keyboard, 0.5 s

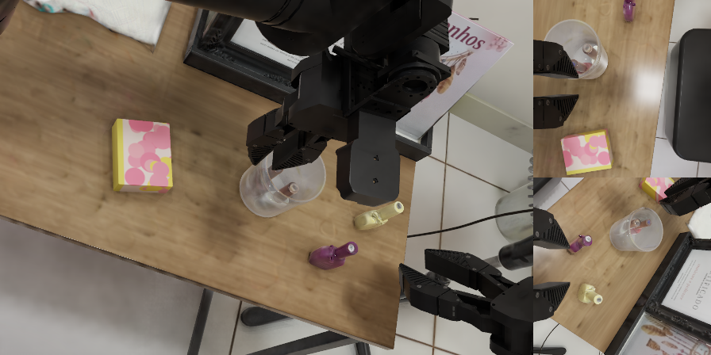R 484 580 160, -24 83 50, 88 -3 47, 41. L 285 583 275, 2 100 1, -100 2 9, 20. Camera 715, 41 84 35, 90 -43 0

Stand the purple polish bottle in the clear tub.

R> a29 r25 w11 k7 q24 l6 x1 L> a117 r15 w29 j1 x1
